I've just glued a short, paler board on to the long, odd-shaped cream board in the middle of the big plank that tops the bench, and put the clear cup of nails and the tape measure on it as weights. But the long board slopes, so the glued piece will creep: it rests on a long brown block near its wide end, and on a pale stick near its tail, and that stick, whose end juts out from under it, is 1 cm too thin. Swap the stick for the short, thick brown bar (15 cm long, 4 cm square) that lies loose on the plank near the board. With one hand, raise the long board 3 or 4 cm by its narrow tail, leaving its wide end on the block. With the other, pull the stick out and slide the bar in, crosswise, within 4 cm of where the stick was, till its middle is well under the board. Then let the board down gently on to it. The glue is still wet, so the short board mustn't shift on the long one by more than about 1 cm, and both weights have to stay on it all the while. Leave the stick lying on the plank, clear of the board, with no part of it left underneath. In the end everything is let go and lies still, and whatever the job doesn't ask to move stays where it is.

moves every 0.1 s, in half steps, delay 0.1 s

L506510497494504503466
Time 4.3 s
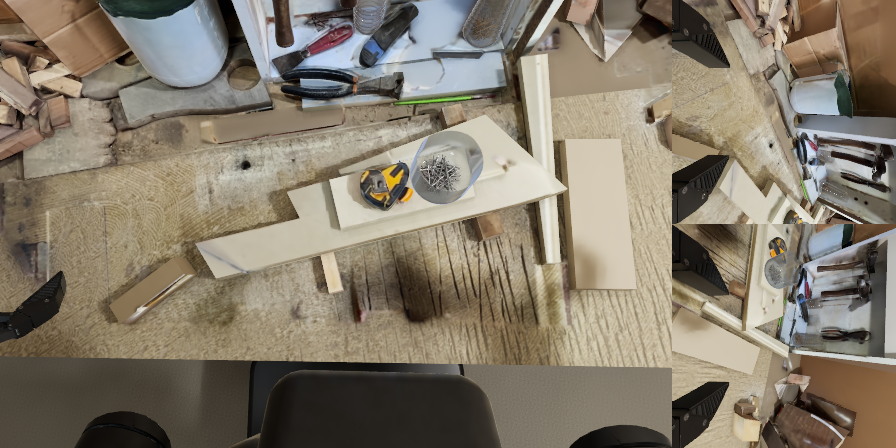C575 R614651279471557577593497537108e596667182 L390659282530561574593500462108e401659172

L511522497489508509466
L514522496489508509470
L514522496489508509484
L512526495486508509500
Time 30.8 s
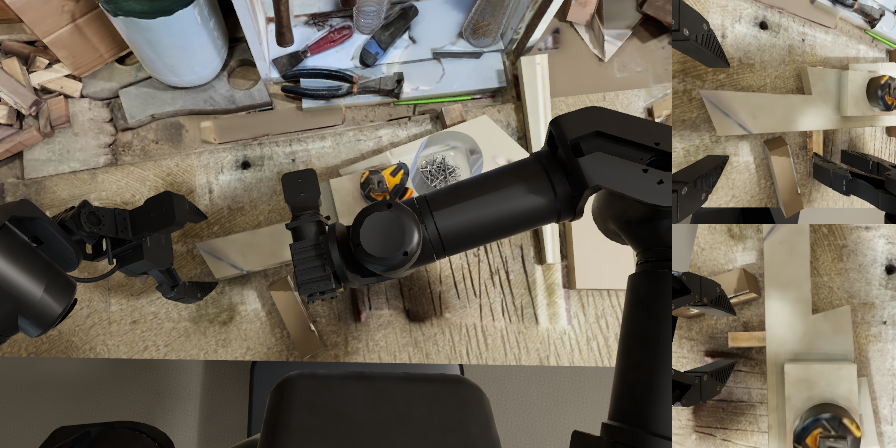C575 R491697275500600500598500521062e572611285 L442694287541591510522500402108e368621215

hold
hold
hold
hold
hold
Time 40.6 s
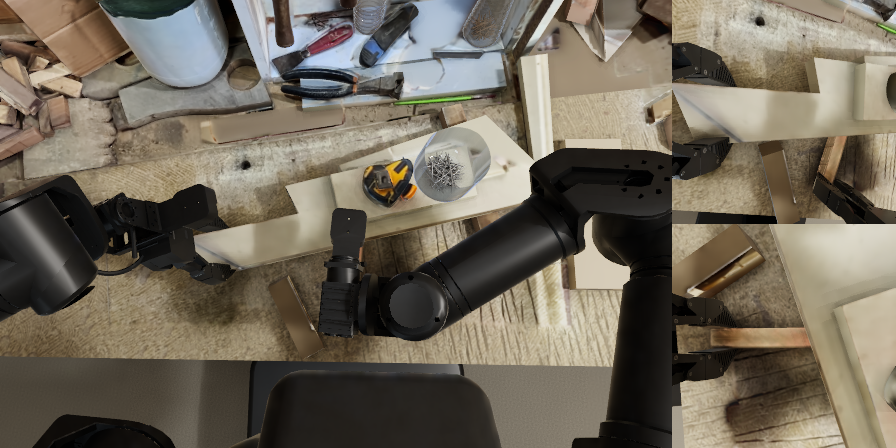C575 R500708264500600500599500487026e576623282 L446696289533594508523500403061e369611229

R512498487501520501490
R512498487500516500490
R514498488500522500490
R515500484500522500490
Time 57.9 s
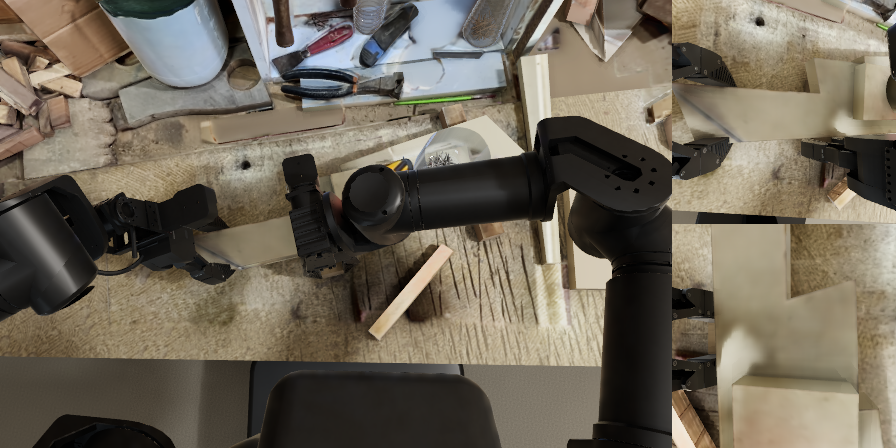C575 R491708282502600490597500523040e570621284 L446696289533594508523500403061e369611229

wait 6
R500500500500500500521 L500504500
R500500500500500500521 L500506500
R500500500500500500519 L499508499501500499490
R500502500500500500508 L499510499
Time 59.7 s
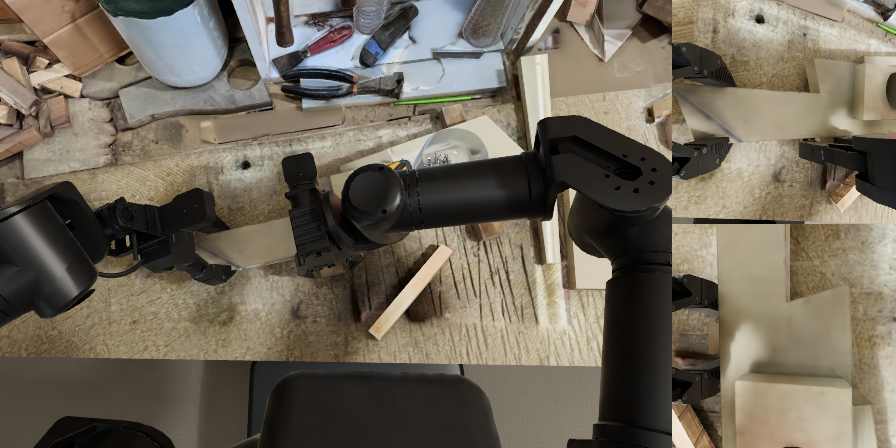C575 R491708283502600491597500523059e570621284 L446699289535593509523500403061e369613227

Re503510497 L501506499
Re503510497 L501508499
L500508497
L498508496500500497490
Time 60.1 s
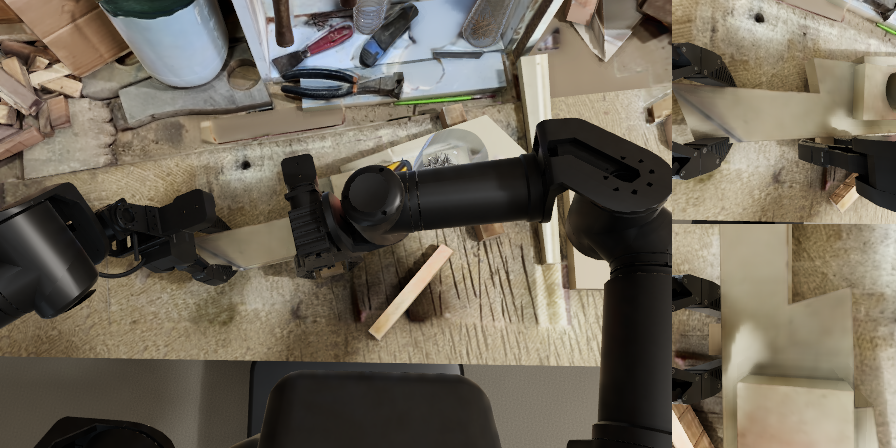C575 R490709282502600490597500523059e570622284 L446700289536593509523500403061e369613227

L497506497
L500506497
L500506497
L500504497
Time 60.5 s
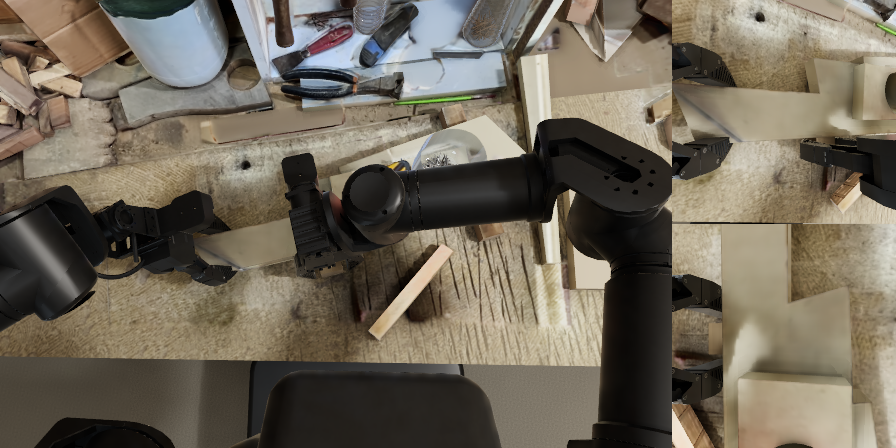C575 R491708283502600491597500523059e570622284 L446701289537592509523500403061e369614226

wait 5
L500504497
L501506499
L500504500
hold
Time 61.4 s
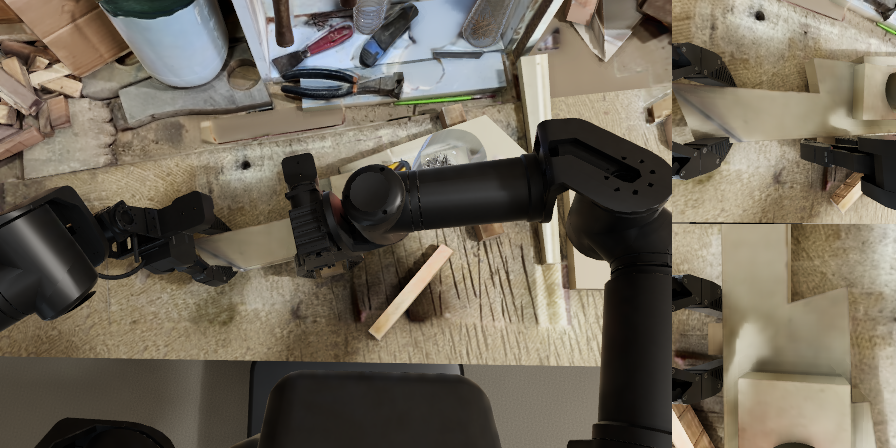C575 R491708283502600491597500523059e570622284 L446701289537592509523500403061e369614226

hold
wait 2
L499502499500500500540
L499502499500500500540
L500502500500500500540
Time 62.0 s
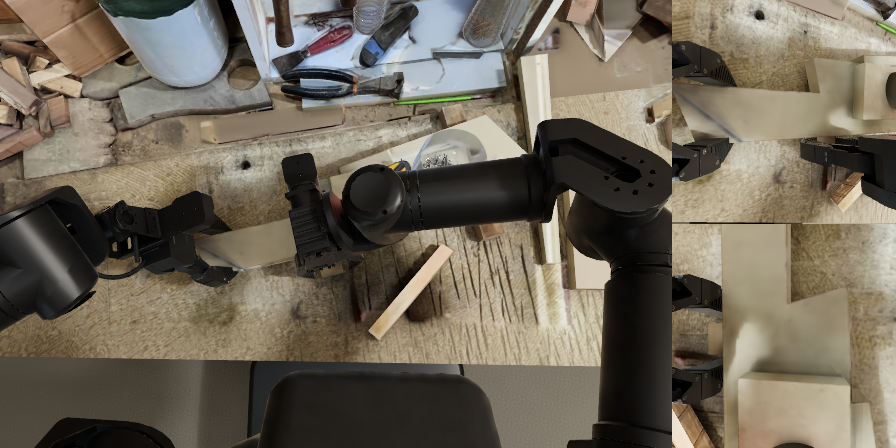C575 R491708283502600491597500523059e570622284 L446701288537592509523500403072e369614226

L499500501500500500526
L499500501500500500512
hold
hold
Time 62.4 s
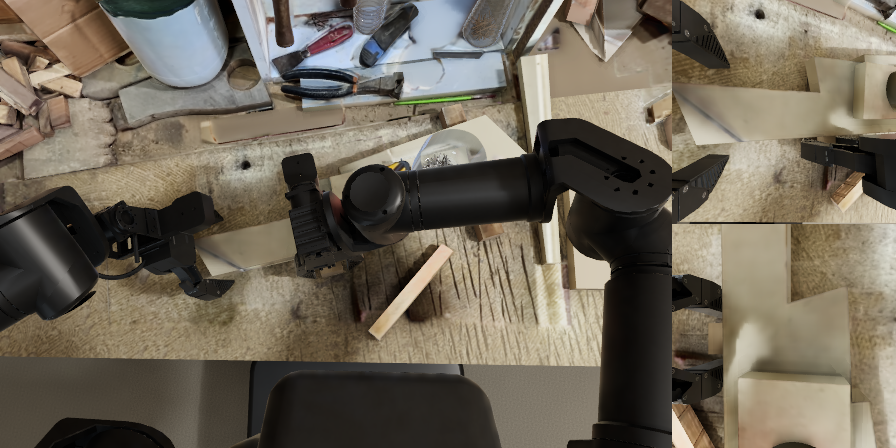C575 R491708283502600491597500523059e570622284 L446701288537592509523500403107e369614226

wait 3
R503470494 L491476498
R504442487 L480452495
R504418471 L474426499
R508410456 L470414497
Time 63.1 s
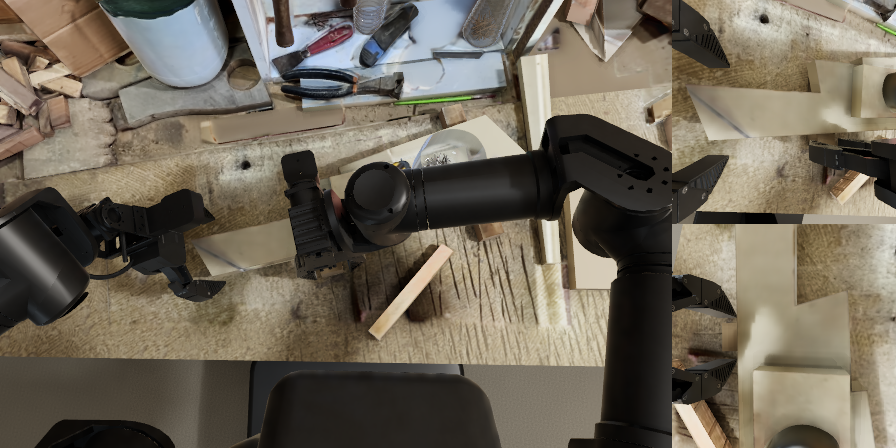C575 R492701280503599490597500523059e572619284 L443696287537593507523498403108e368617222

R507418453 L473420500
R506430457e511454502 L477432501
R504460477e506466503 L489462501
R501484496 L497486503
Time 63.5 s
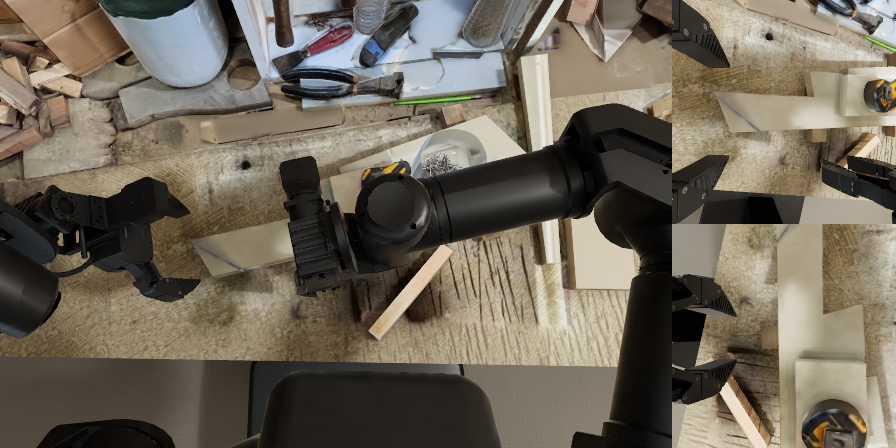C575 R493687272502599490597500523059e575613284 L438682286538592508523499403108e368620215

hold
hold
hold
hold
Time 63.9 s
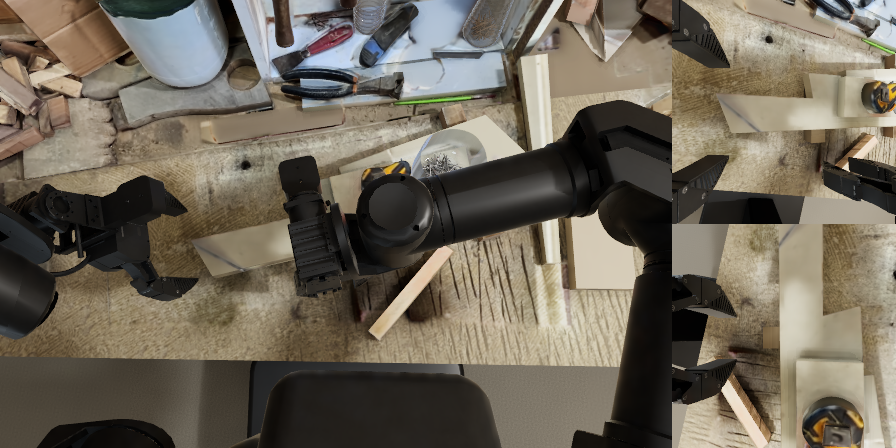C575 R493686272502600491597500523059e575611284 L438681287538592508523500403108e368620214

hold
hold
hold
hold
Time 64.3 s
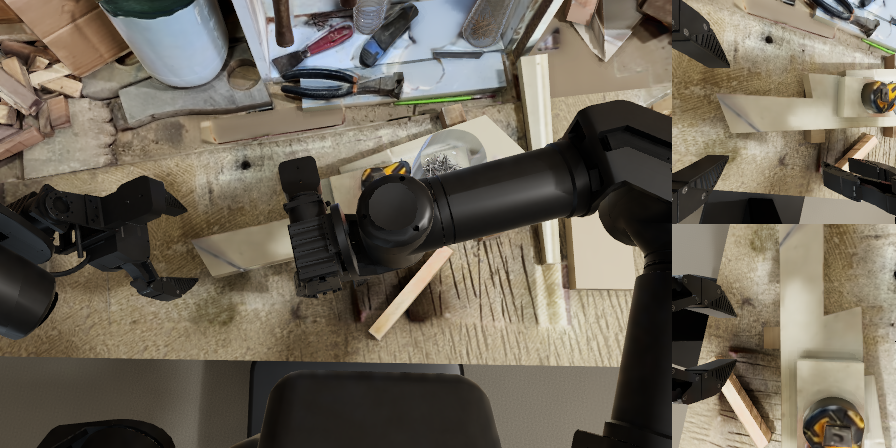C575 R493686272502600491597500523059e575611284 L438681287537592509523500403108e368620214

hold
hold
hold
hold
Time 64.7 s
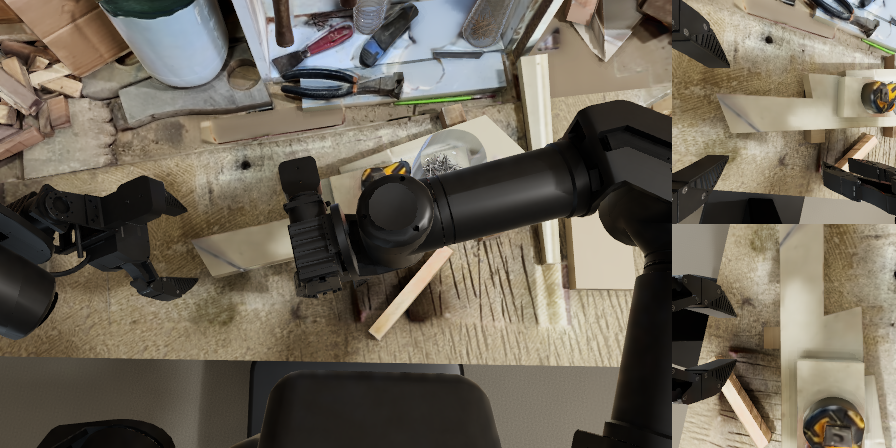C575 R493686272502600491597500523059e575611284 L438681287537592509523500403108e368620214

done
